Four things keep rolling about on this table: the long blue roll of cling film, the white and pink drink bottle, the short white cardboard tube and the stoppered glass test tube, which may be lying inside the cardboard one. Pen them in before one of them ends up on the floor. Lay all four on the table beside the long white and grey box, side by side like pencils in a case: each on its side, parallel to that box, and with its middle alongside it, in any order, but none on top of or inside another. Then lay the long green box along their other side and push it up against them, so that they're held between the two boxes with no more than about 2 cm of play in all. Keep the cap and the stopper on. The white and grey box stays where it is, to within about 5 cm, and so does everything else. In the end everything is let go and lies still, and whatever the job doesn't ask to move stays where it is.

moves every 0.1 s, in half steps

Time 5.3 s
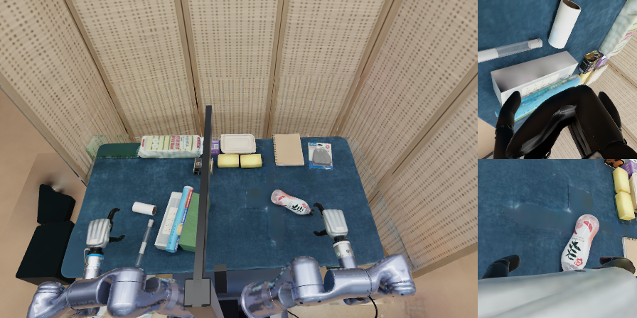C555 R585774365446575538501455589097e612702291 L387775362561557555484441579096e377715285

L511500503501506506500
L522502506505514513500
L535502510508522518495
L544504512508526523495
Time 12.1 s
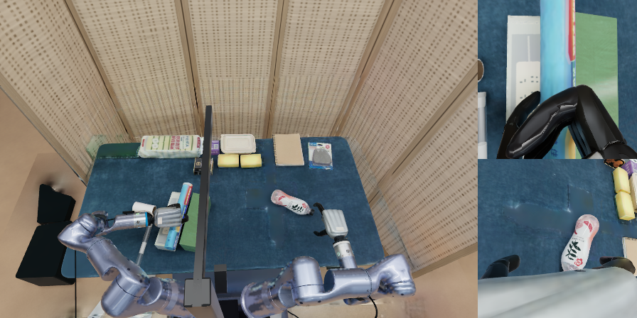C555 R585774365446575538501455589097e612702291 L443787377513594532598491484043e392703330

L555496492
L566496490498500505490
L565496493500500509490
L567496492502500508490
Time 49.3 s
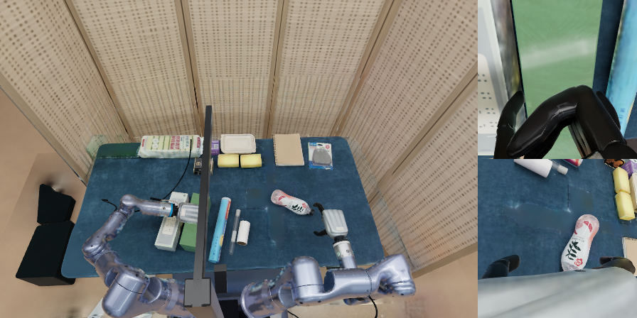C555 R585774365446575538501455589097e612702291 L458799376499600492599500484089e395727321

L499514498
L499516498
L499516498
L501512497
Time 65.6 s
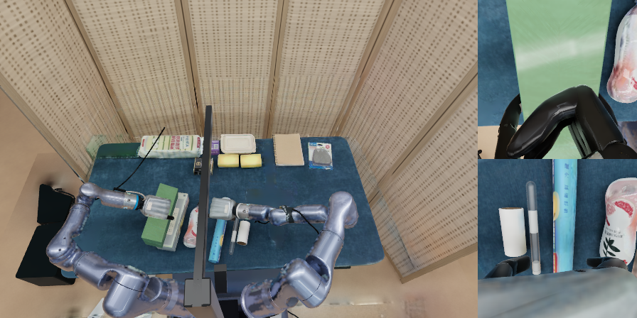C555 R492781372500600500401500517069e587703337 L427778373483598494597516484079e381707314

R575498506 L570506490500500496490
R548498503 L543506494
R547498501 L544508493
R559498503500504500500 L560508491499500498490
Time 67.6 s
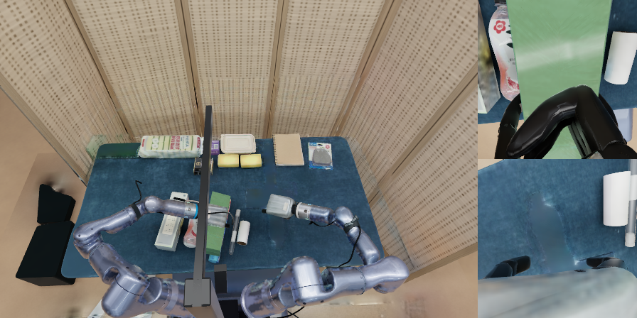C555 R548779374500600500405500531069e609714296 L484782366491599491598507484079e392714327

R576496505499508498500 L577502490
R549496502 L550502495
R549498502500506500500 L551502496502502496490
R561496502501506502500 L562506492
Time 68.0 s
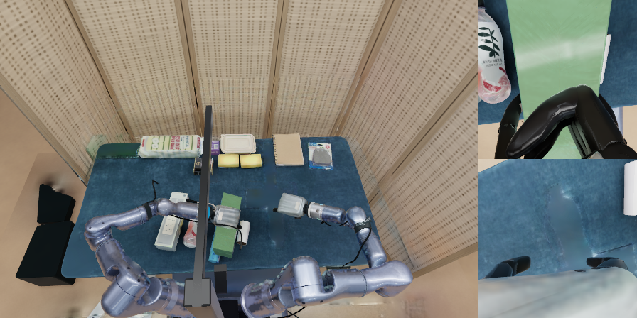C555 R560779374500600500406500534069e609713293 L496782364493599491599505484079e398715332

R575498503500508500500 L575504490
R547496501 L549500497
R547496501500506500500 L549502497502502496490
R561496502500506500500 L562506495
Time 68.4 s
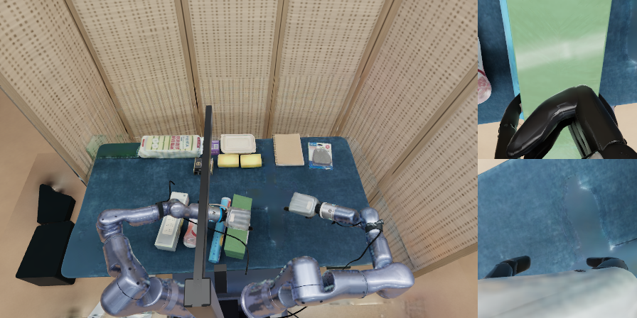C555 R571778374500600500407500538069e609712292 L508783363494599491599504484079e406714338

R575496503500508500500 L576504489500502496490
R545496502 L550500495
R531496503500504500500 L549504493
R531496503 L563512494501500497490
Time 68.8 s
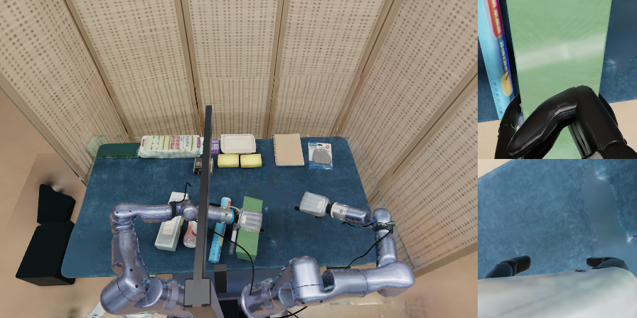C555 R580778375500600500409500541069e609712293 L519784361496599491599502483079e416713343

R539496503500504500500 L577510490
R524496502 L548508491
R510496501 L538524494502502496490
L538544499
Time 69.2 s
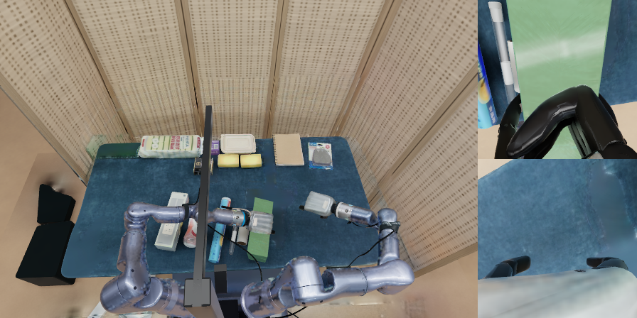C555 R584778375500600499409500542069e609712294 L529788361498600492598501483079e425717344

L540548489
L527528491
L509526495
L497530502
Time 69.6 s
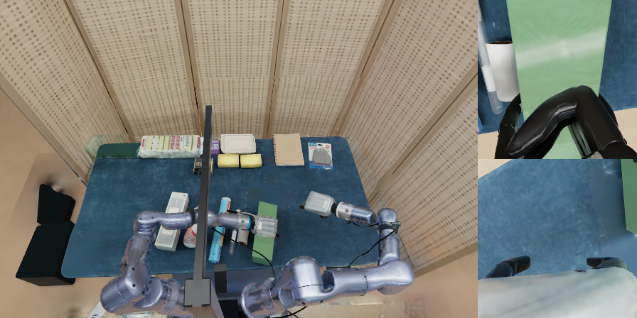C555 R584778375500600500409500542069e610711294 L533795360498600492598501482079e430725341

L492530498
L495522496
L497518499
L499516498
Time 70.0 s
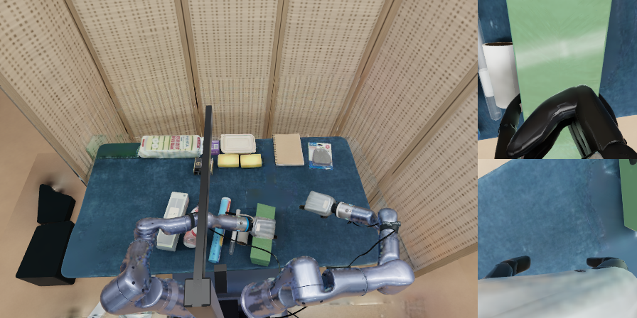C555 R584778375500600500409500542069e610711294 L532800360498600492598501482079e429731337

L499512498
L498512497
L496512500e498504497
L495512498e499502498
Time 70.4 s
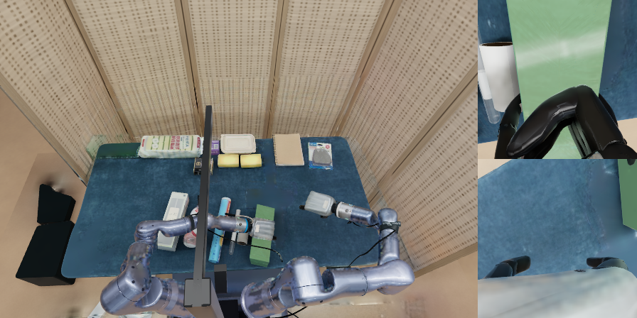C555 R584778375500600500409500542069e610711294 L531802360498600492598500482079e429733336

L497508499
hold
hold
hold
L489500501
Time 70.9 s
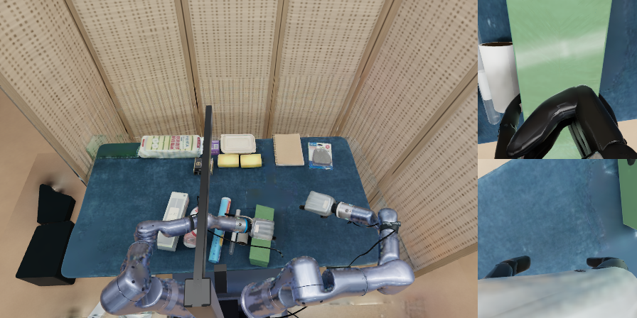C555 R584778375500600500409500542069e610711294 L531803360498600491598500483079e429733335

L477500504
L460500507
L450500510
L445500513
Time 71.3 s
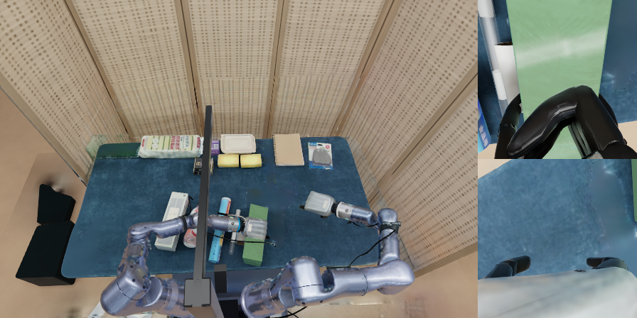C555 R584778375500600500409500542069e610711294 L523803362498600492598500482079e423733333

L445500513
L446500510
L445500508
L445498508
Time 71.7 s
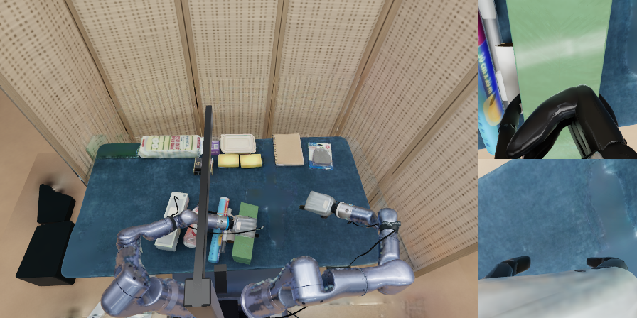C555 R584778375500600500409500542069e610711294 L512803364498600492598500482079e415734330

L446500510e464490489
L446500510
L445500508
L449500508
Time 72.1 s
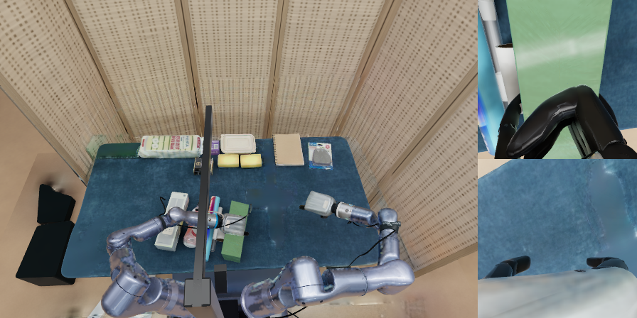C555 R584778375500600500409500542069e610711294 L501803365498600492598500482079e408733327

L458500508
L466500505
L478502506
L480502505
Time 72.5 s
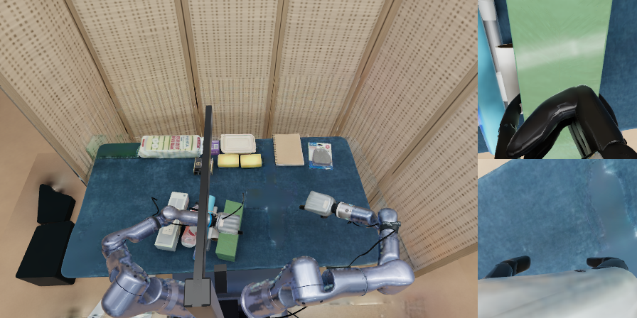C555 R584778375500600500409500542069e610711294 L496802366499600491598500482079e405732325

L478500506
L476502507
L481502506
L480502505
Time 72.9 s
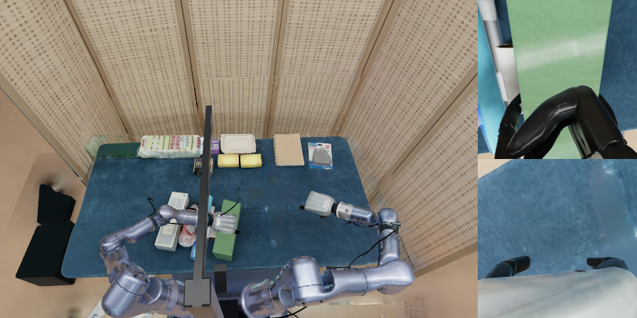C555 R584778375500600500409500542069e610711294 L493802367499600491598499482079e404732324

L484502504
L484504504
L484502504
L489502504
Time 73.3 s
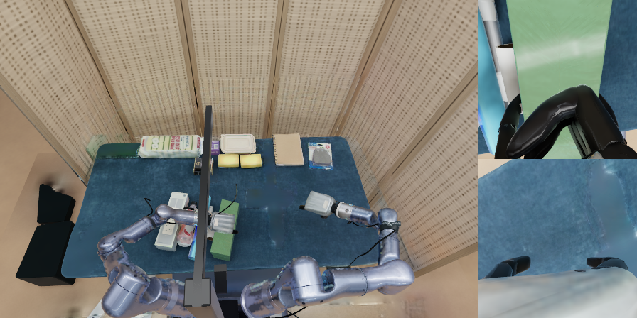C555 R584778375500600500409500542069e610711294 L491802367499600491598499482079e403732324

L493502504
L495502503
L495502503
L495502503
L495502503
L495502503
L497502502
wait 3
L503502501
L506504499
L506504499500500500524
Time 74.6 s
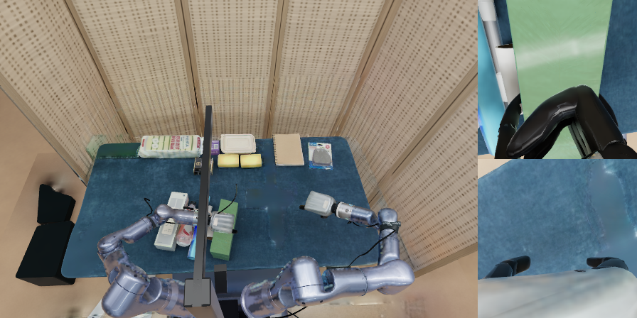C555 R584778375500600500409500542069e610711294 L490803368498600491599500483079e403732324

L506502499499500498524
L505500497499500498517
L509496492499502498505
L511496491
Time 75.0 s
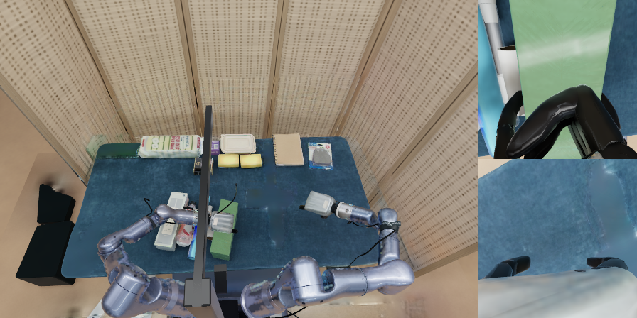C555 R584778375500600500409500542069e610711294 L490803368498600492599501483089e403732324

L509498492
L506498494
L504478495
L503458498
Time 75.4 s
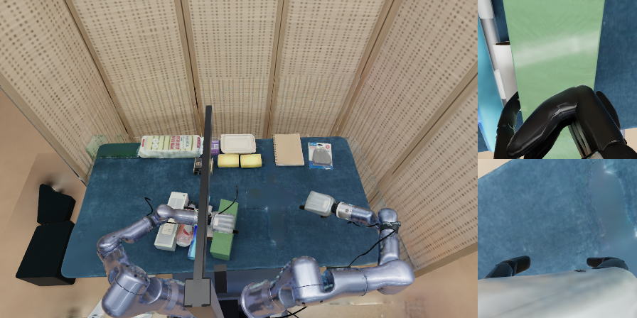C555 R584778375500600500409500542069e610711294 L492800367499600490598499483089e402730324

L494430506
L487410505
L457418509504500502500
L431432512504500507500
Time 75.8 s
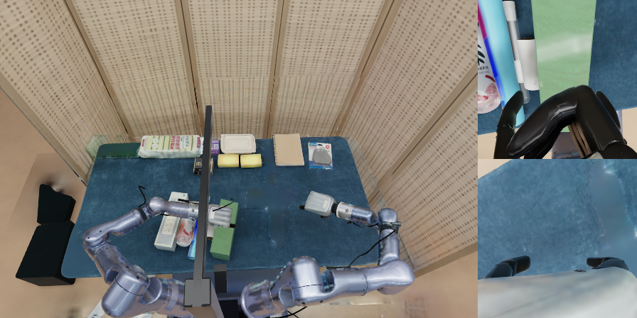C555 R584778375500600500409500542069e610711294 L486784367498600491598500482089e395720325

L420462509502498508500
L423482507501498506500
L428492502
L430490506500500504500
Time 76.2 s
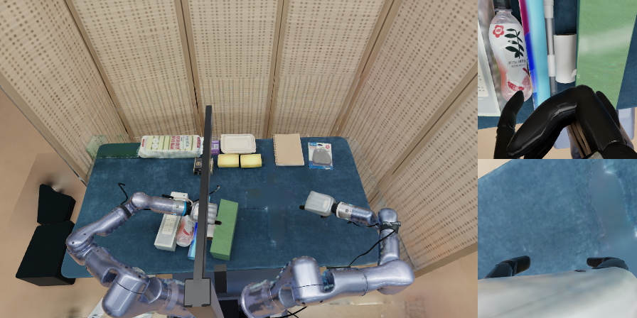C555 R584778375500600500409500542069e610711294 L472779368494600492598504483089e387714321

L427492505501498506500
L429492504501498506500
L427494505500498504500
L427492505500498504500
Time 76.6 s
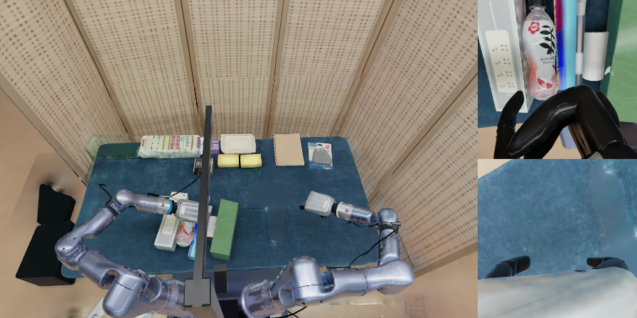C555 R584778375500600500409500542069e610711294 L457778369491599493598508483089e383710316

L428492502498498505500
L430492503499500507500
L429492504
L429492504500500504500
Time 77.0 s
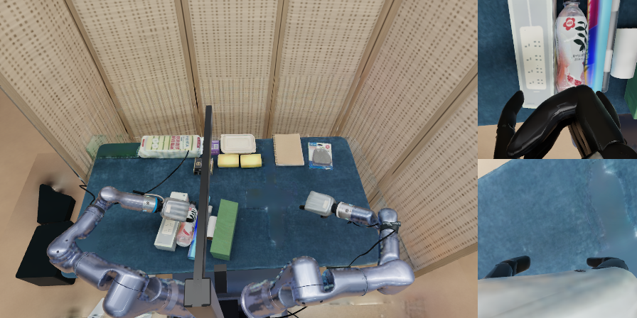C555 R584778375500600500409500542069e610711294 L443777370487599493598512483089e381707313

L432492502500498504500
L441492501
L450494501500498504500
L462494501
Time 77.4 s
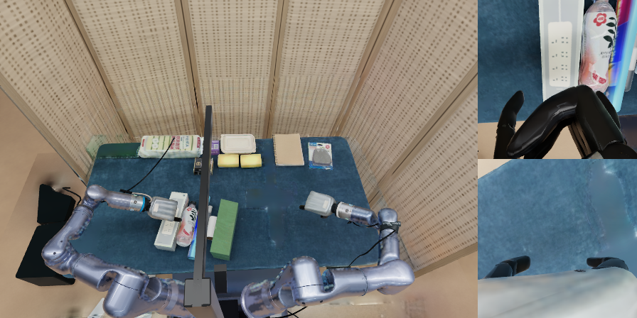C555 R584778375500600500409500542069e610711294 L432775371484598494598515484089e379705311

L469494502
L475496500
L479496500501500502500
L480498502
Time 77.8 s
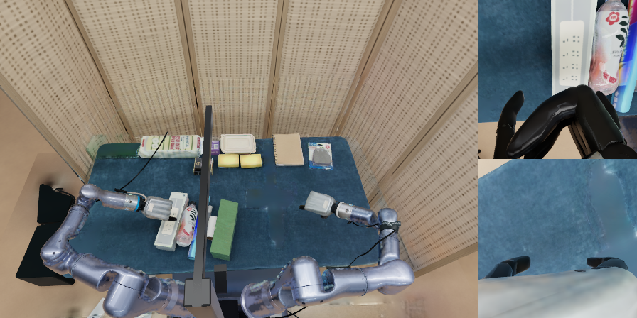C555 R584778375500600500409500542070e610711294 L427775371483598494597516484089e379704311

L482498501
L484498500
L484496500499500503500
L485496502
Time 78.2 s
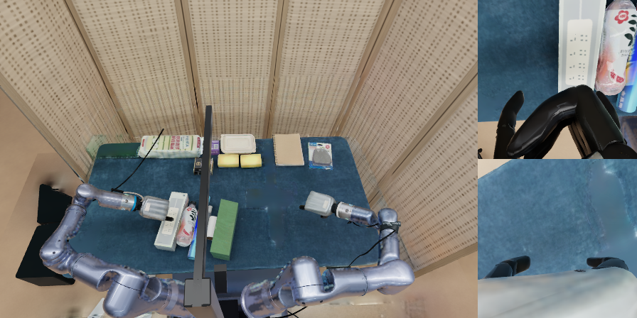C555 R584778375500600500409500542070e610711294 L424774371482598494597517484089e379704311

L491498500
L496500500
hold
hold
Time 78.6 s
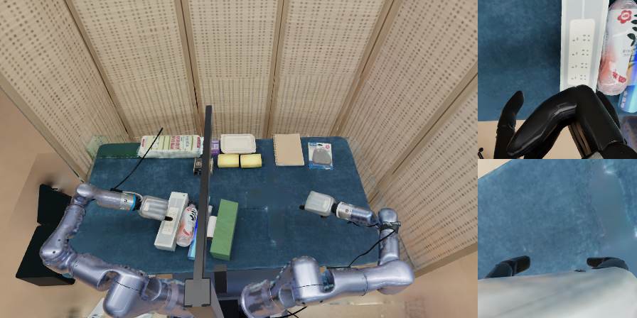C555 R584778375500600500409500542070e610711294 L423774371482598494597517484089e379703311

hold
hold
hold
hold
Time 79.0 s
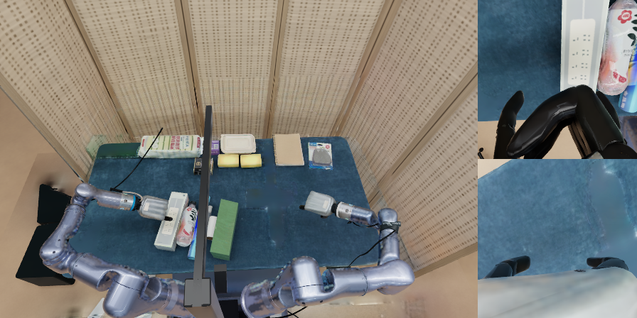C555 R584778375500600500409500542070e610711294 L423774371482598494597517484089e379703311

hold
hold
hold
hold
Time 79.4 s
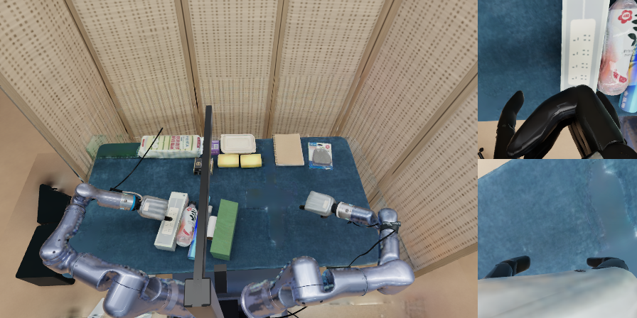C555 R584778375500600500409500542070e610711294 L423774371482598494597517484089e379703311

hold
hold
hold
hold
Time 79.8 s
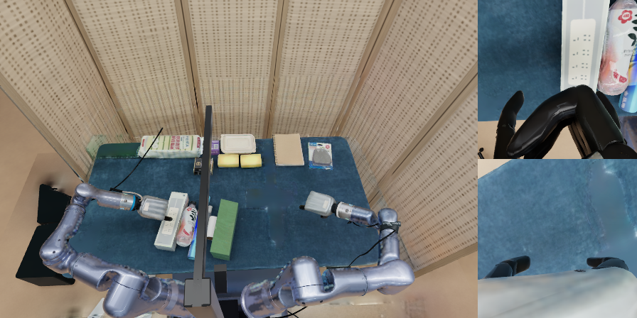C555 R584778375500600500409500542070e610711294 L423774371482598494597517484089e379703311

done
